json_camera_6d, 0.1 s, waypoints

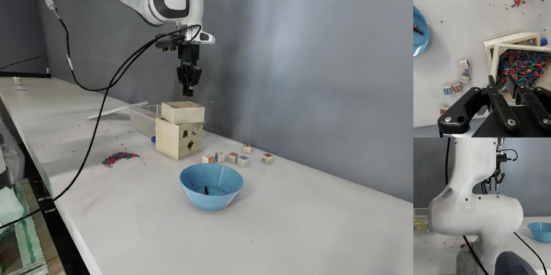R -69 -166 774, -5 95 32, -58 -29 76, 28. Camera 359, 6 -94 -33
{"arm": {"position": [-0.069, -0.166, 0.774], "rotation": [-0.811, 0.151, -0.565, -0.583, -0.289, 0.760], "gripper": 0.028}}

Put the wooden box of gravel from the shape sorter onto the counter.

{"arm": {"position": [-0.059, -0.172, 0.786], "rotation": [-0.832, 0.124, -0.541, -0.551, -0.305, 0.777], "gripper": 0.028}}
